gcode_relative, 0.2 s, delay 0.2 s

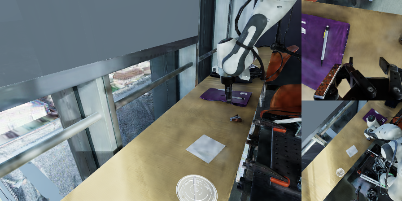R 525 -384 74, -9 -23 -97, -23 95 -20, 66. Camera 331 581 505, 57 -71 -41, -80 -60 -9

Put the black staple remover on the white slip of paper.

G91 G1 X-17.6 Y19.7 Z1.5 A2.8 B-0.7 C3.5 S65.4
